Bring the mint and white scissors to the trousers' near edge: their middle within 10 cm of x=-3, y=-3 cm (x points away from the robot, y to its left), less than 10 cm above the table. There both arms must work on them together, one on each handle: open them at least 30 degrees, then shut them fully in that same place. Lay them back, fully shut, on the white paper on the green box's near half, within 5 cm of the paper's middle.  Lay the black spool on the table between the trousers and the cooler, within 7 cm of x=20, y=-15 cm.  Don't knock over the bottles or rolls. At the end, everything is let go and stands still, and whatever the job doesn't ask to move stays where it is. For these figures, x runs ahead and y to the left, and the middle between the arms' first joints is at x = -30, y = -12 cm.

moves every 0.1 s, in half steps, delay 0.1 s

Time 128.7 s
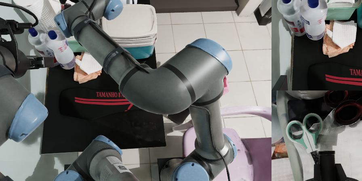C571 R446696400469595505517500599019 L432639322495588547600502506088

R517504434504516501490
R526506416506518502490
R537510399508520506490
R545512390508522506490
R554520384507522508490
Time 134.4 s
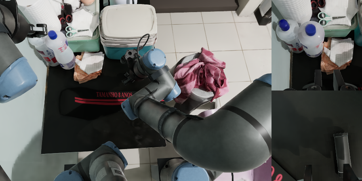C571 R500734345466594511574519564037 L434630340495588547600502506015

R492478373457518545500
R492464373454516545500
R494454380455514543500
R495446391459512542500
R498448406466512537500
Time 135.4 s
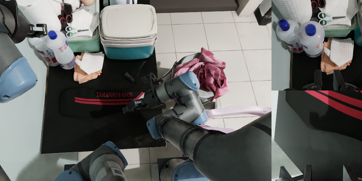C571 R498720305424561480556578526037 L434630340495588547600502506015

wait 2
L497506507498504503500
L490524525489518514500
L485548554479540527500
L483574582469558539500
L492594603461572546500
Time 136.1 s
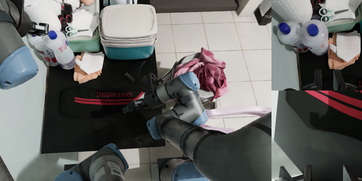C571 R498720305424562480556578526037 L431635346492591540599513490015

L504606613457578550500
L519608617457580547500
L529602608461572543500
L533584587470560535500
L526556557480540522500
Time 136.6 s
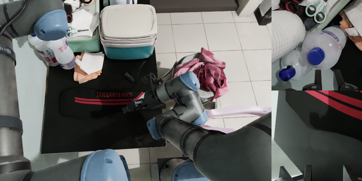C571 R498720305424562480556578526037 L434658371475595519567531432015

L514524524491518511500
L505506507
hold
hold
hold
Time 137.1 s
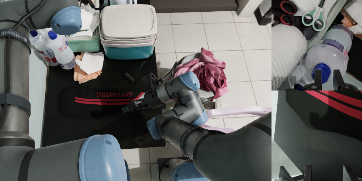C571 R498720305424562480556578526037 L436663376470594516555531423015

L495518516495506503500
L478560557486522514500
L460614601474542526500
L455654623465554534500
L461658612464550532500
L476620578473536522500
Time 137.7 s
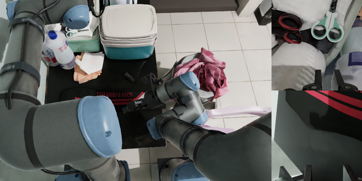C571 R498720305424562480556578526037 L430684393458590510529524407015

L490558535487518510500
L498514509496506502500
hold
hold
hold
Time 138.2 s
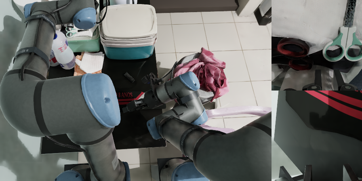C571 R498720305424562480556578526037 L427696400453588507516517403015

hold
L502510504
L505522507502500497500
L505532509
L503534505
L500522503501498498500
L500518500
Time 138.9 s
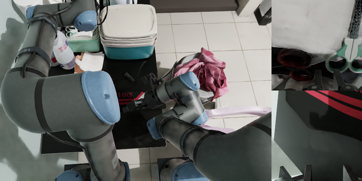C571 R498720305424562480556578526037 L428700402454588508516518403015

L499518502
L499518502
L499516502
L500510500
L500508500
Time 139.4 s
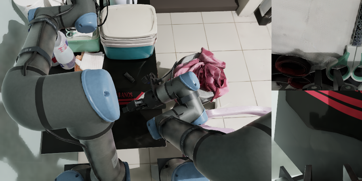C571 R498720305424562480556578526037 L428703402454589509517518403015

L500504497
L500504497
L498502499498500499485
L499500502500500500485
L499500502500500500486
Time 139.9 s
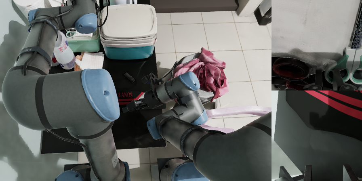C571 R498720305424562480556578526037 L428704402455589508517518403010

L500502500500500500494
L501502498498500499494
L501502498500500500494
L500488500
L500476500
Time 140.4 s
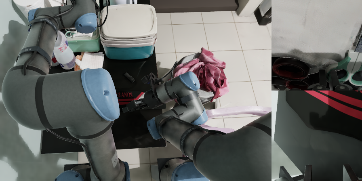C571 R498720305424562480556578526037 L428704402455589508517518403006

L502466497
L501462498
L501462498
L501462498
L501474498
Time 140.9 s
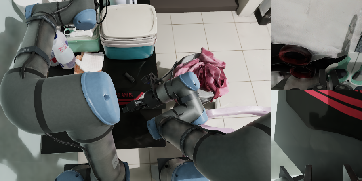C571 R498720305424562480556578526037 L428697401455589508517518403006

L501486498
L500494500
L500494500
L500496500
L500496500
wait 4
L517490488502498494494
L556466453508488483494
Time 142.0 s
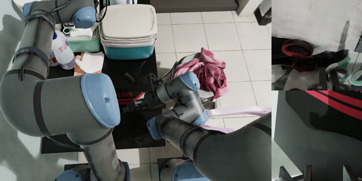C571 R498720305424562480556578526037 L428695401455589508517518403006

L605442407513476467494
L634432374515468458494
L630438373514468457494
L593458406508476471494
L545482454504488485494
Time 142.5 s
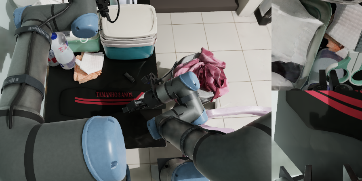C571 R498720305424562480556578526037 L452682379477597511541520411006

L513498487
L501504498
hold
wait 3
L497514490497496498494
L494546459492484488494
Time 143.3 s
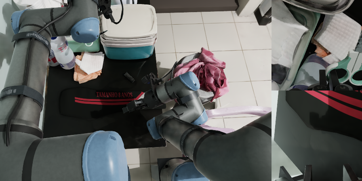C571 R498720305424562480556578526037 L455681376481597511544519412006

L492590414483466476494
L497624369475448464494
L510644334468432457494
L530646309462420452494
L556638296456410449494
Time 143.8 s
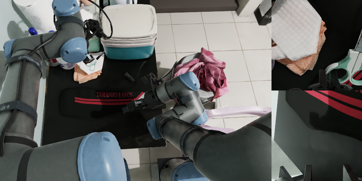C571 R498720305424562480556578526037 L456705350504599491574491433006

L577618301453406450494
L595594317452408451494
L602568343455414457494
L599548377459426462494
L581530414467442471494
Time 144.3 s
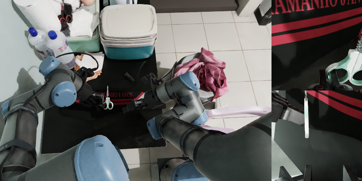C571 R498720305424562480556578526037 L475728308553582478584447505006

L552514452479464481494
L523504480491484493494
L505500494
hold
hold
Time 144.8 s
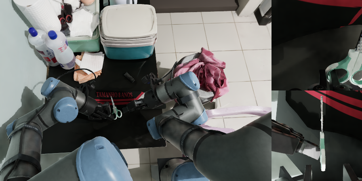C571 R498720305424562480556578526037 L484731300566573481574440530006

hold
hold
R491502498500500500486
R485506496500500500486
R480508497500498500487
R483510496
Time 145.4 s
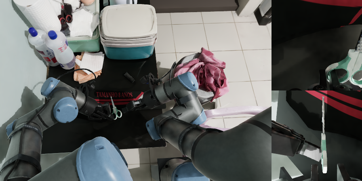C571 R497720305424561480556578526023 L484731299566573481574440530006

R483510496
R483512496497500500500
R488510496
R490508497
R488506498
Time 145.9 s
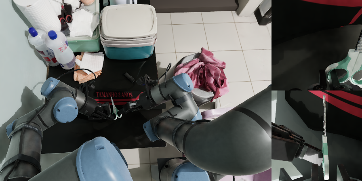C571 R493723304424561478556579525023 L484731299566573481574440530006

R491508498
R493506497
R493506497
R493504497501500498476
R496504499501500498476
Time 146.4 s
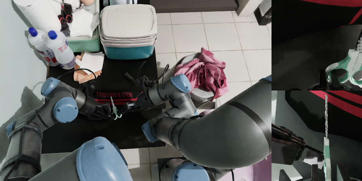C571 R491724303424561478556579525023 L484731299566573481574440530006

R500500500500500500477
R500500500500500500493
R500500500500500500495
R500500500500500500495
R503498502496492499495 L496502502506506502494
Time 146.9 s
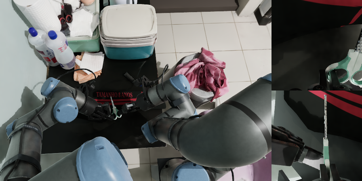C571 R491724303424562478557578526005 L484731299566573481574440530006

R505494504491486498495 L492504504510512503494
R505492507489484494495 L491506505512516504494
R505494504491488495495 L492506504509514505494
R503494505491488495495 L491504505509512505494
R503494505491488498495 L491504505509512505494
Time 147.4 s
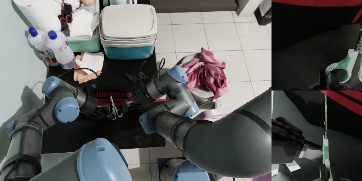C571 R492724304429562468557578526005 L482732300562576480578441519006

R503494505493488497495 L492502507509512505494
R503496505494490498495 L493502505507510503494
R502496504494492498495 L493502505507510503494
R502496504494492498495 L493502505506508502494
R503496502497494498495 L495502503506506502494
